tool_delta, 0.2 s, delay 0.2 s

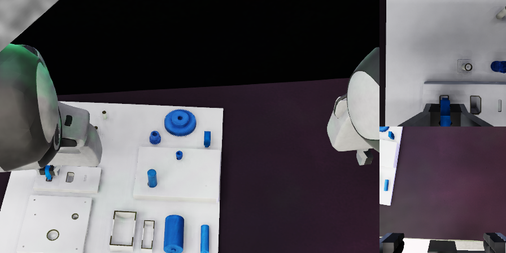R 272 665 478, 1 100 -4, 99 0 12, 78. L -252 929 632, 0 100 0, 100 0 -5, 8. Camera 968, 0 79 62, 100 0 0

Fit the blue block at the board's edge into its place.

L500500505500500500492
